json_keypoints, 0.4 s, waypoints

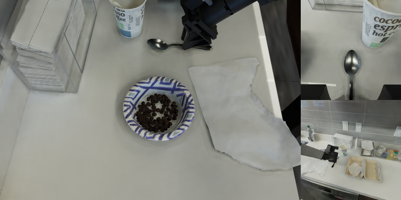R 485 -59 19, 71 7 -70, 9 -100 0, 27. Camera 549 377 544, 3 -45 -89, -100 -8 1
{"arm": {"points": [400.2, -66.5, 102.8, 483.3, -35.4, 18.7, 487.4, -81.8, 18.6]}}

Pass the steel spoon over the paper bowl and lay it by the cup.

{"arm": {"points": [394.9, -66.1, 98.0, 476.5, -34.9, 12.5, 480.5, -81.4, 12.1]}}
